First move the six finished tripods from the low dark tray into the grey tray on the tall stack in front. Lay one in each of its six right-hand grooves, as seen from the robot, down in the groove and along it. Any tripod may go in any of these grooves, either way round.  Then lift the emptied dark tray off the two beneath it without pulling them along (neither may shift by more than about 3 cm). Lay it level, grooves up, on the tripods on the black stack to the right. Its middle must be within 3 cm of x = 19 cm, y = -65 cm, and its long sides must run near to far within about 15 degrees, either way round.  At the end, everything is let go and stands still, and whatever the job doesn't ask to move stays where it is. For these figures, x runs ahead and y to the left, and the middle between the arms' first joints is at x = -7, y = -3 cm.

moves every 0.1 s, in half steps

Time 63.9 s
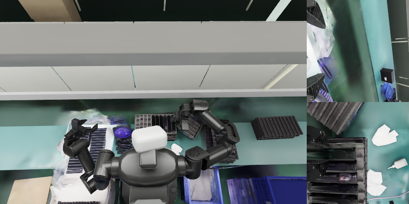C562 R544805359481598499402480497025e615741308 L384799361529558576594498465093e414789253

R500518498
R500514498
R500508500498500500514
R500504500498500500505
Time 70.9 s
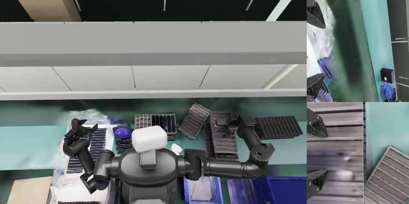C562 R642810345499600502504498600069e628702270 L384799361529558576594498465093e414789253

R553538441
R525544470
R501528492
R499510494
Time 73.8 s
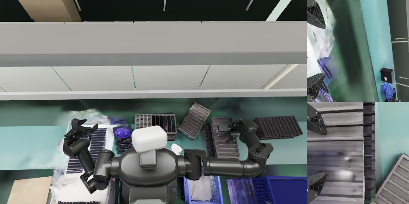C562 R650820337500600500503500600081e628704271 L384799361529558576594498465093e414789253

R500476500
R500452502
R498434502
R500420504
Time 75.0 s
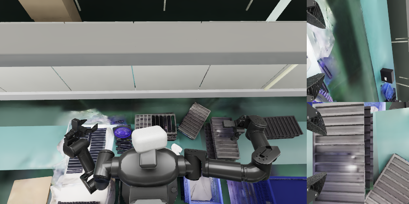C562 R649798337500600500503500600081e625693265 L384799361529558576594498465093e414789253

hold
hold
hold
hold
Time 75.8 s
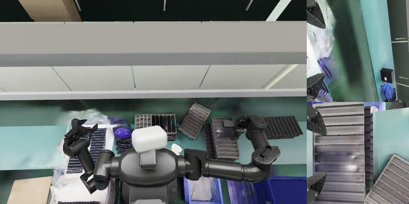C562 R649798337500600500503500600081e625693265 L384799361529558576594498465093e414789253

done
